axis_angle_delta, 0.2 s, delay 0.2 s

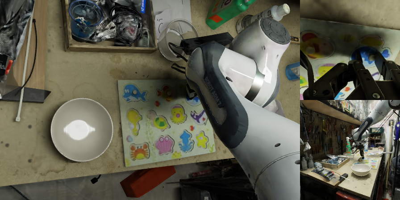R 566 -336 24, -20 -16 -97, 20 -97 12, 29. Camera 444 203 715, 13 -48 -87, -6 -88 48

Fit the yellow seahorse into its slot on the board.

position: -0.9 -0.4 2.9; rotation: -0.52 0.48 0.71 0.8; gripper: 3.2
